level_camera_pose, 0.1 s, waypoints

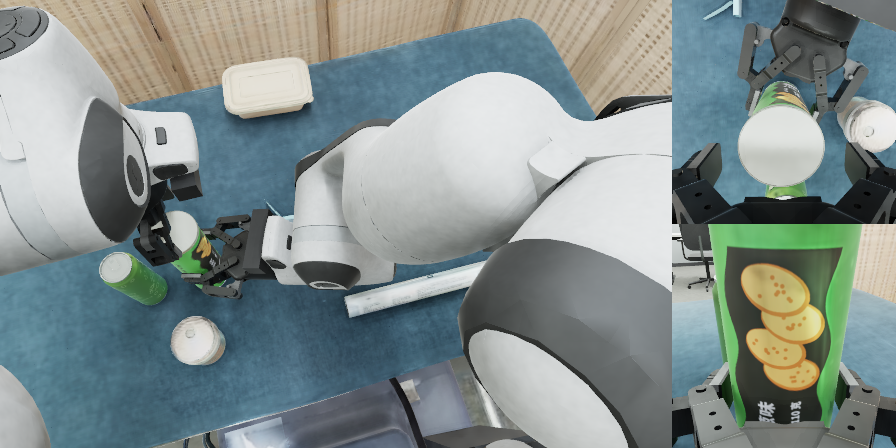R -239 674 232, -97 23 8, 9 0 100, 63. L -234 542 232, -1 100 -1, 26 0 -97, 85. Camera 776, -1 92 39, 100 1 0
R440669308403523508509500600063 L441636308499600499526500403085

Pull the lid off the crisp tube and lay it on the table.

R441669308403524507508499600023 L440642308500600500526500404085
